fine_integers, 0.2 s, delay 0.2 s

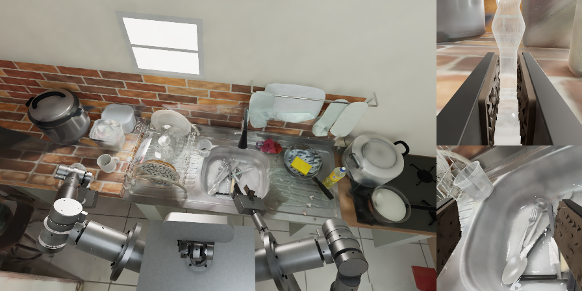R 351 -157 137, 87 35 -35, 12 -84 -53, 56. L 367 666 82, 100 8 2, 8 -100 0, 9. Camera -124 -40 1328, 51 1 -86, 6 -100 3
35093,-15744,13693,-22018,2501,-13514,5591,36734,66611,8180,-21608,-857,-21997,930

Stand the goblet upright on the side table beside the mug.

35092,-15749,13685,-22022,2498,-13514,5630,36724,66592,8028,-21704,-855,-21884,4864
